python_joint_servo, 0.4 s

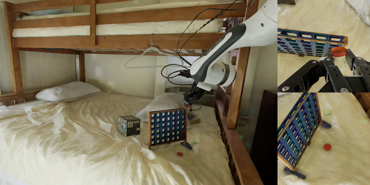R joints 45 12 -63 -130 29 165 153, 611 -220 377, 47 -17 -86, -25 -97 6, 30. Camera 193 593 609, 70 -68 -20, -69 -72 4
arm.servo_j([0.780, 0.206, -1.096, -2.267, 0.514, 2.884, 2.675])
arm.gripper.move(0.030)

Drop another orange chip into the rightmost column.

arm.servo_j([0.655, 0.291, -0.945, -2.210, 0.769, 2.983, 2.550])
arm.gripper.move(0.000)
